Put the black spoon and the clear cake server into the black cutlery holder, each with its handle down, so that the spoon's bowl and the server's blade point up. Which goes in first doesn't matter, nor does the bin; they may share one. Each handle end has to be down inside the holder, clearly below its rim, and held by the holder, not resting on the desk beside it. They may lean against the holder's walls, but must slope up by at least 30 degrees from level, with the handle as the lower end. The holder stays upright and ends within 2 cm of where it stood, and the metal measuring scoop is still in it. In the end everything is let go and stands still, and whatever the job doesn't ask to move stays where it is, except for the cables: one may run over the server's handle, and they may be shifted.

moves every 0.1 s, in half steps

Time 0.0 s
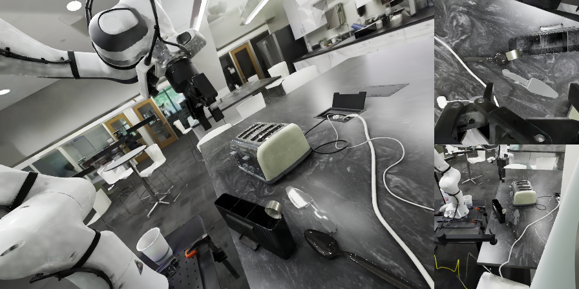C517 R486528359508597475450526583088e373442327

R513518485497484503460
R529536469496468507460
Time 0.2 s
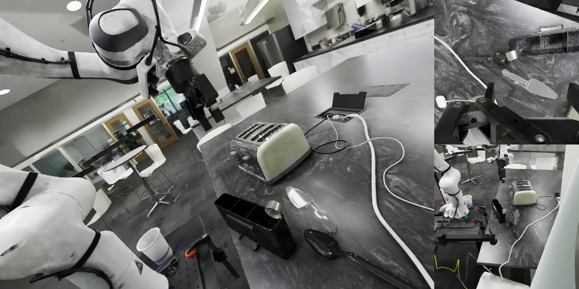C517 R486529359508596475447525581081e373442327

R542554454493456508461
R551564445493450510471
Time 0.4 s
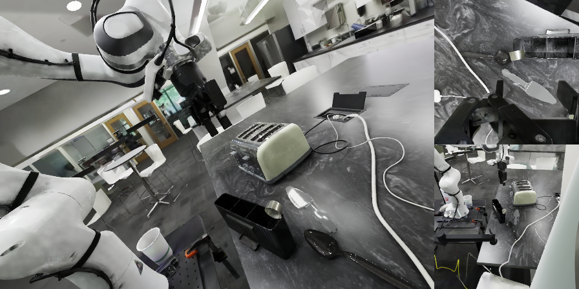C517 R489533356509596474438525574062e375441327

R553570443490448512480
R553572445490448512490
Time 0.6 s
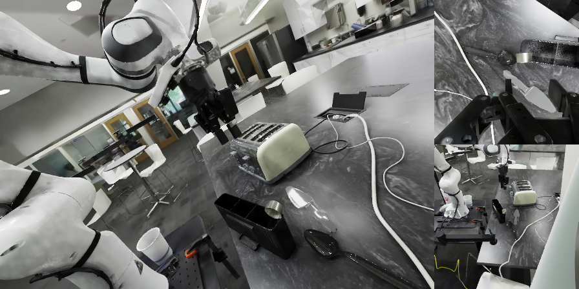C517 R492538352509596473428525565047e379441327

R542552461493460508500
R541554463494462506500
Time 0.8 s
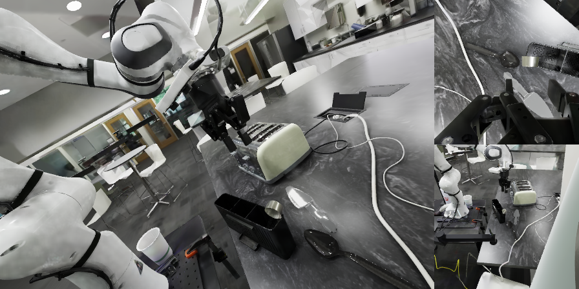C517 R495543349509596473422524557047e382440328

R544554459494458506500
R537546463494464505500
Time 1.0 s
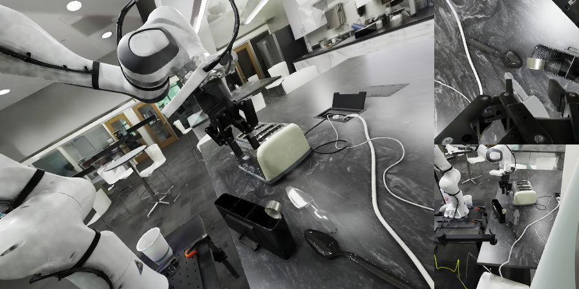C517 R498547346510596472416523549047e385440328

R538554459494462506500
R541560456494460506500
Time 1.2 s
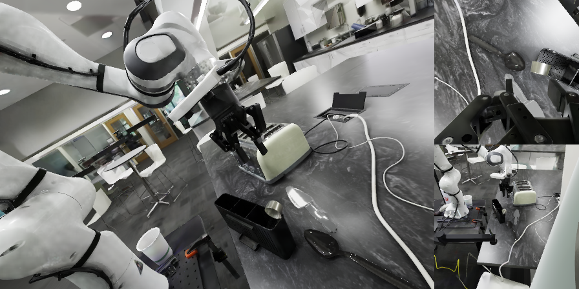C517 R500551344511595472412522541047e388440328

R537552461494464506500
R538560458494464506500
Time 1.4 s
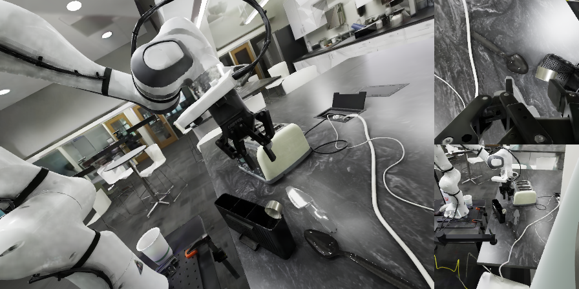C517 R502555341511595472408521533047e392440329

R541566456494460506500
R537556461494464506500
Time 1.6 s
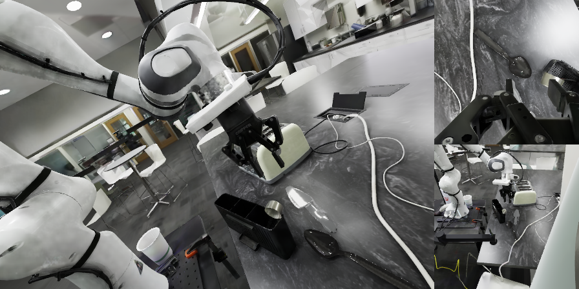C517 R505560339512595471405519524047e396440330

R538564459494462506500
R540568460494460506500
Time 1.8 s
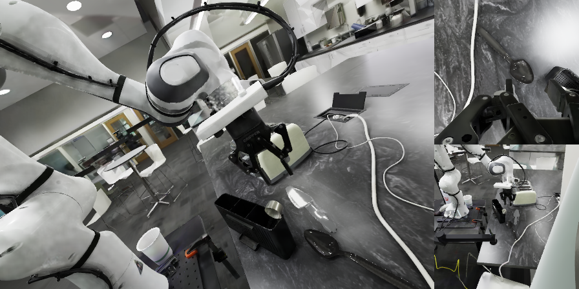C517 R507565336513595471403518515047e400441330

R536560465494464505500
R535566463494462506500
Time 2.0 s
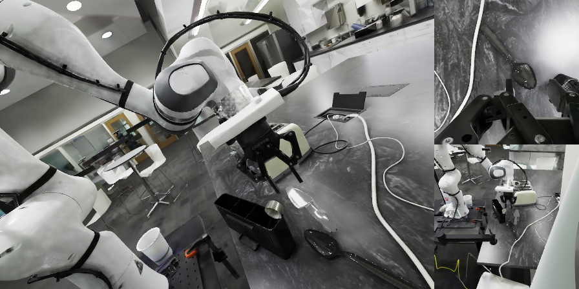C517 R509570334513595471401516506047e405441331

R537572463493460508500
R533560468494464506500
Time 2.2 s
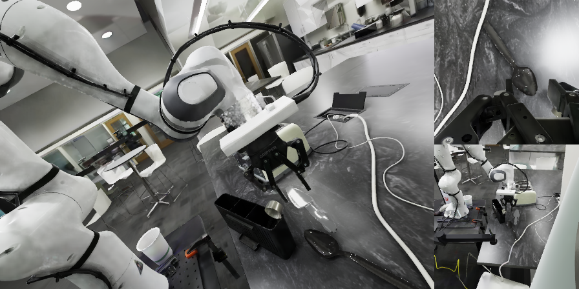C517 R510575332514595471401514497047e409442332

R535566467494462506500
R542572465494458506500
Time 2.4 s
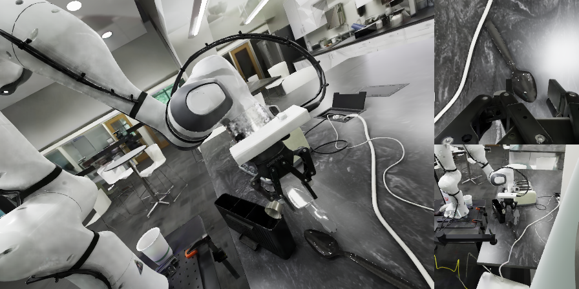C517 R511580330515595471401511488047e413444332

R541560469494464505500
R541568469494462506500
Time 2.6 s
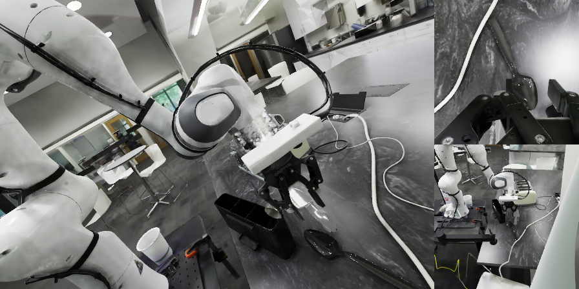C517 R513585328515595471403509479047e418445333

R543574469492458506500
R537560476494466505500
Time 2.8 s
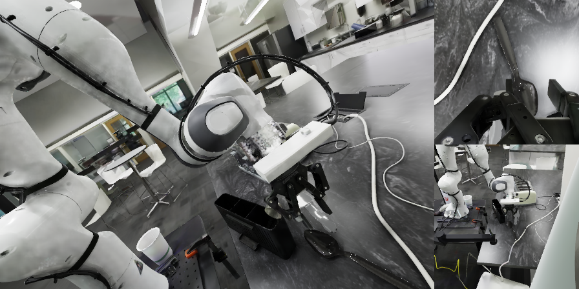C517 R514590326516594471405507470047e423447333

R537566476494464506500
R536566478494464506500
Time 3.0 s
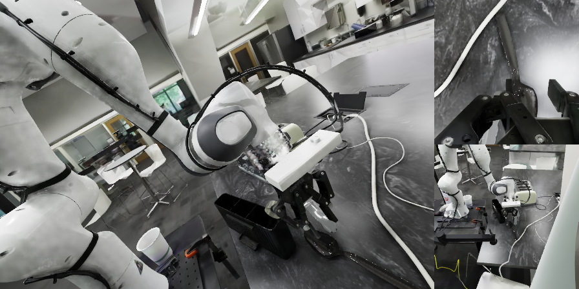C517 R515595325517594471408505462047e428449333

R536562480494464505500
R531558482495470503500
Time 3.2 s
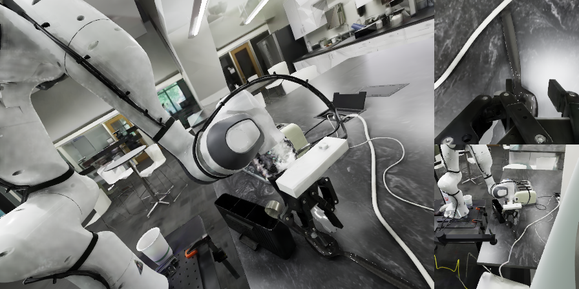C517 R516600324517594471411502454047e432452334

R528550486497476501500
R525540487497482501500
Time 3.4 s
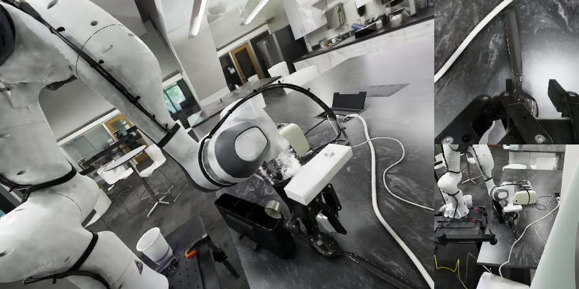C517 R517604323518594471413501450047e435454334

R524532489498484499500
R524524491498488499500
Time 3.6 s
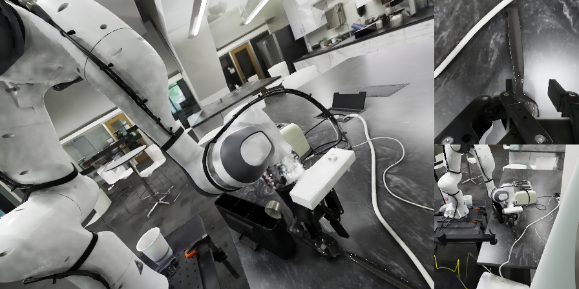C517 R517606323518594471415500447047e438455334

R522520490498488499500
R521518492501490498500
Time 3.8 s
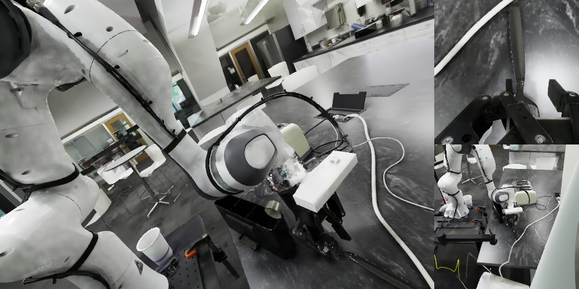C517 R518608323518594471416499446047e439456335

R521518492501490498500
R519518491501490498500
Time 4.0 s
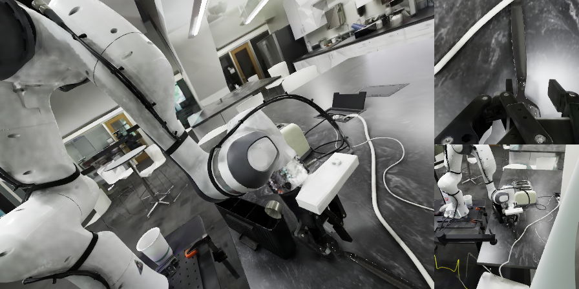C517 R518609323518594472417499445047e440457335

R517512493499492497500
R517508493501492498500
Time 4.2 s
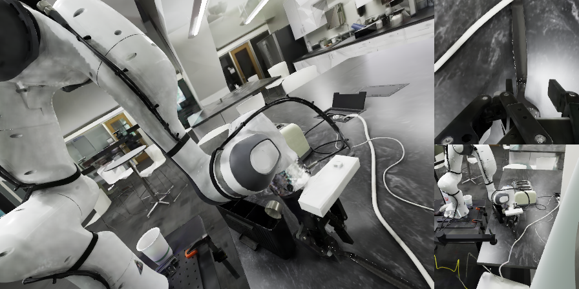C517 R518610322518594472417499444047e441458335

R516502495
R516500497
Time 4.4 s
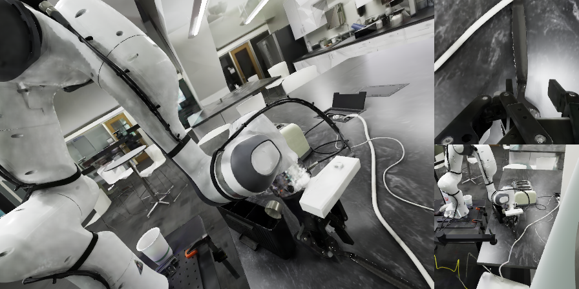C517 R518611322518594472418499443047e441458335

R516498497
R516498497
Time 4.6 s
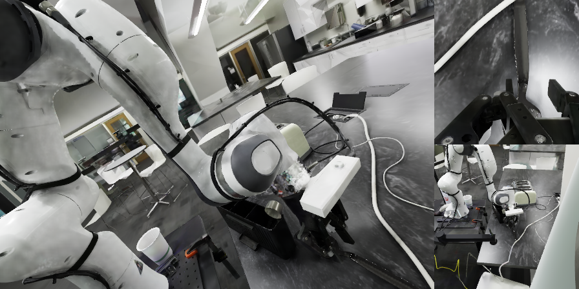C517 R519610322519594472418499443047e441458335

R512498495
R508500496
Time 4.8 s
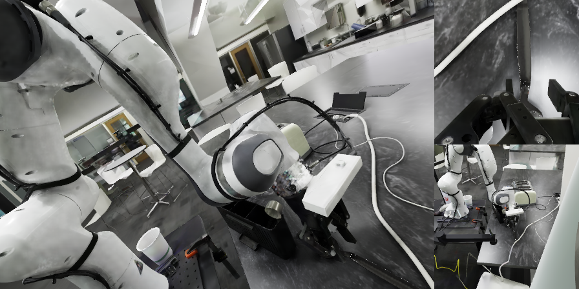C517 R520610322520594472419500442047e442459335

R503502497
hold
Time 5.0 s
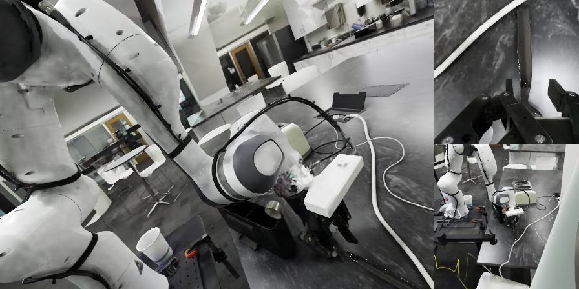C517 R520610322520594472419500442047e442459334

hold
hold
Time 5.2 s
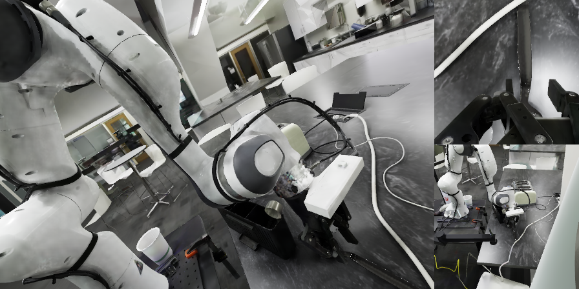C517 R520611322520594473419500442047e442459334

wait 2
R503520499498498499500
R508544496498496499500
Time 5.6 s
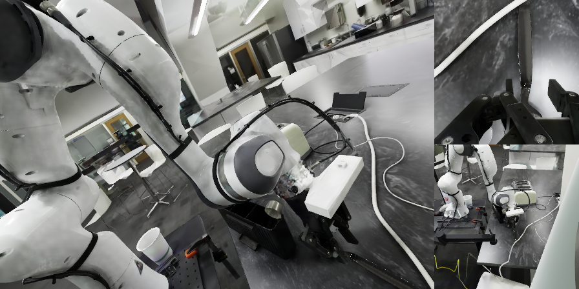C517 R520611321520594473420500440047e443460335

R508548494
R508546496
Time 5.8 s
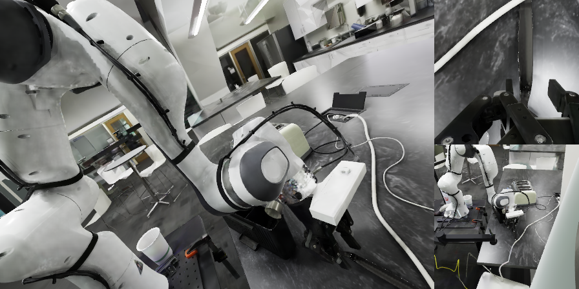C517 R520615320520594473421499439047e445462335

R508530502
R509516505
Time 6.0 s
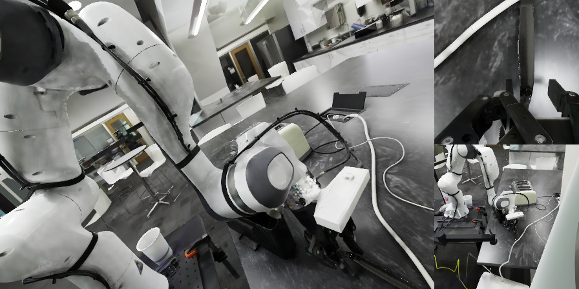C517 R521618320520594473421499439047e447464335

R506506506499504497460
R505500506501504498460
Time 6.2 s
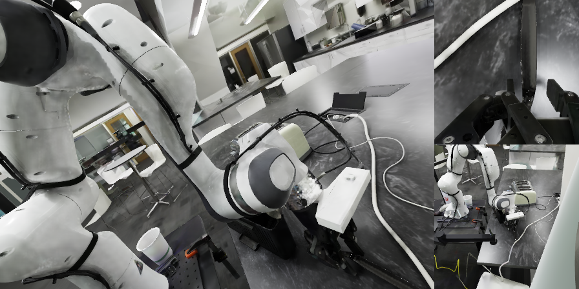C517 R521618320520594473421499438039e448464335

R503500505501504498460
R503500505501506498466
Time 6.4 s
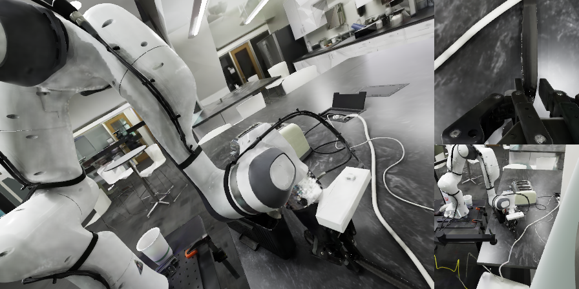C517 R521618320520594473421499439021e448464336

R501500504501504498475
R501500504500504500485
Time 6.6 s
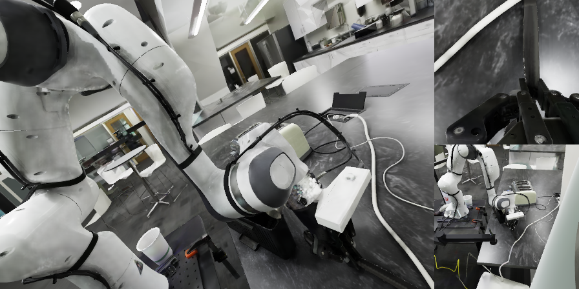C517 R521618321520594473420500440016e448464336

R493496510498502499485
R486490517498502499485
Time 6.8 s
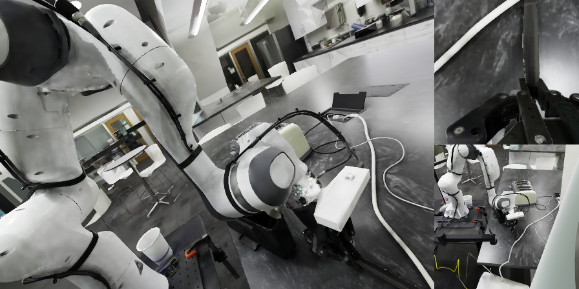C517 R522618322521594473420500440016e448464336

R484476518
R481464515
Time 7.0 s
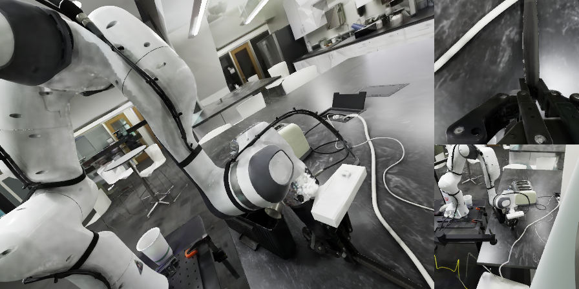C517 R522618324521594473420501440016e447464337

R492422500501500503490
R500382485
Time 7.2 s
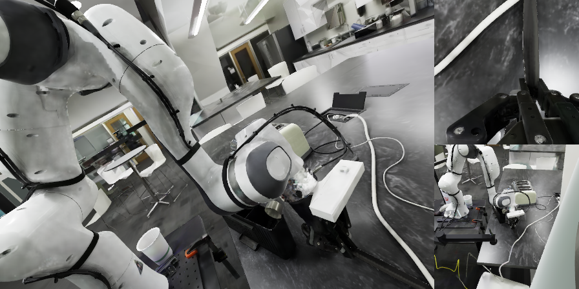C517 R523614324522594474420502440016e445462336

R498348487508500513490
R488330490517498520490
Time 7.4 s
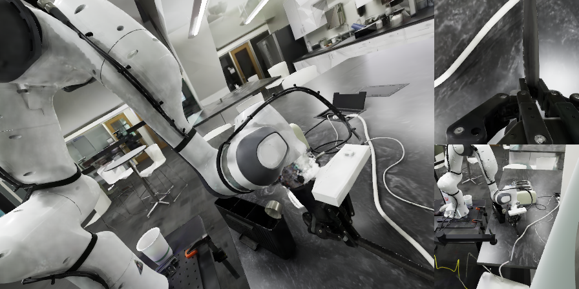C517 R526605324520595476419502442016e440457333

R465328506523494526490
R444334518527492527490
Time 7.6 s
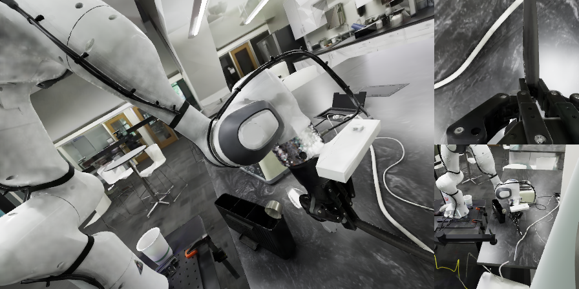C517 R527592324515597482418502443015e432452329

R420350540528490530490
R404364558530490530490
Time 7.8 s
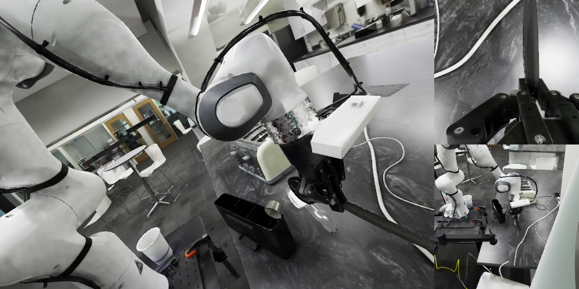C517 R524581327510599489418502442015e424447329

R391380573530490530490
R384390581531490529490
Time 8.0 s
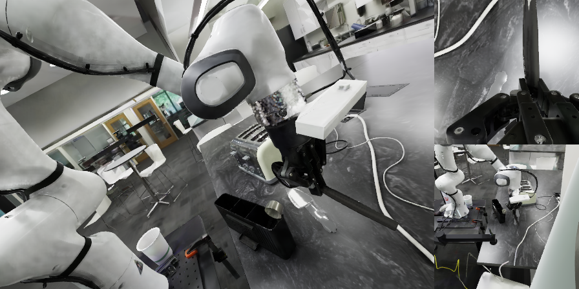C517 R519572332503600496419500442015e416444330

R388412578528490525490
R394428572524490522490
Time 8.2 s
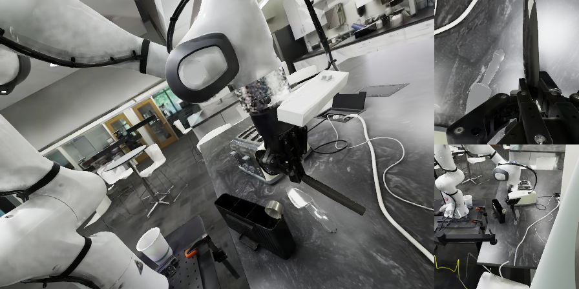C517 R513566337498600502419500442015e410443331

R397442568523490520490
R399452569523492520490
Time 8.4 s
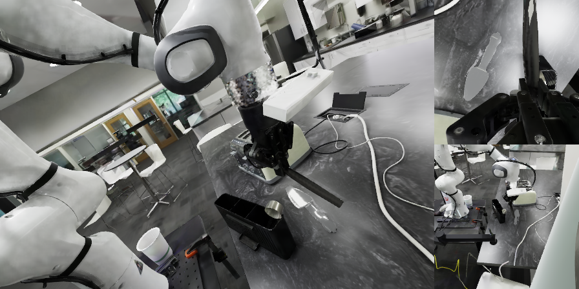C517 R508562342494600507419499441015e406442332

R398456573524492518490
R398458573524492518490
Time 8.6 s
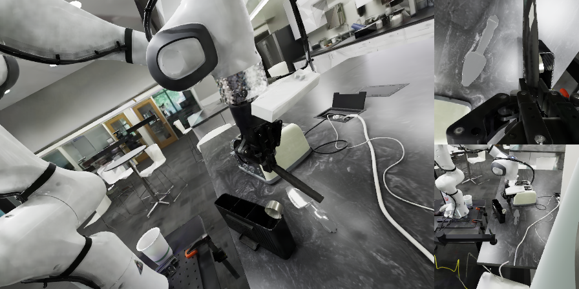C517 R503559347490599512419499441015e402441332

R397462575524492518490
R394464576524490516490
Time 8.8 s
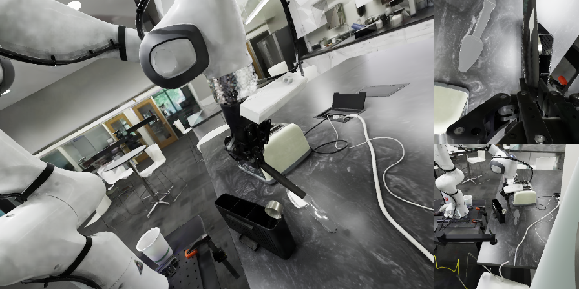C517 R498557352486598516419498441015e399441333

R394468576524490516490
R394472576524492516490
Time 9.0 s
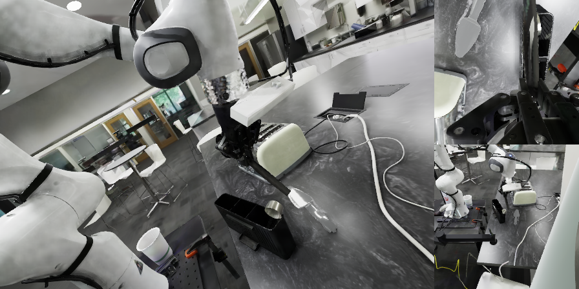C517 R492555357482596521420498441015e396440333

R394476576524492516490
R394480576524492516490
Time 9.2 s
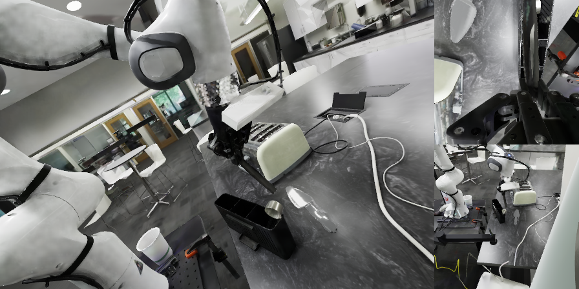C517 R486554362479594525420498440015e393440333

R394484576525492514490
R393490573525492514490
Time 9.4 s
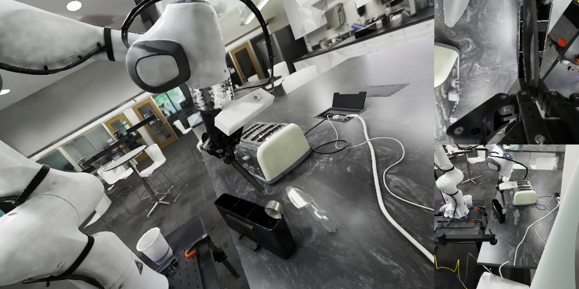C517 R481554367475592529420498440015e390440333

R393492573525492514490
R394498572527492515490
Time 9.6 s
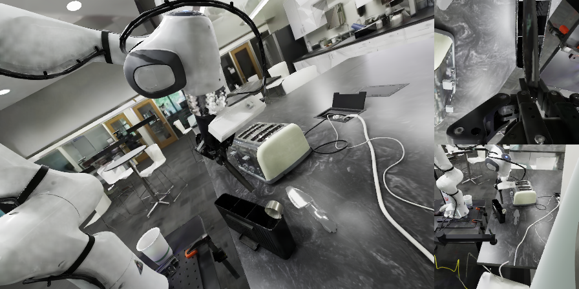C517 R475554372472590533420498440015e388440333

R396504572527492515490
R402506566527492515490
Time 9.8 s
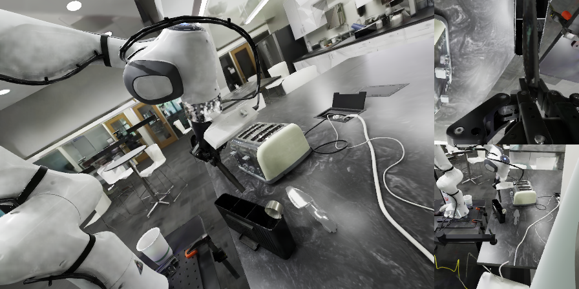C517 R469556377469587538420498440015e386440333

R419504550522492511490
R431504541520492510490
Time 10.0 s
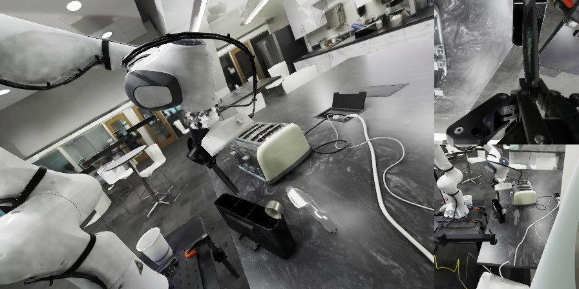C517 R465557381466585541421497439015e386440333

R438504537520492508490
R442504536520494508490
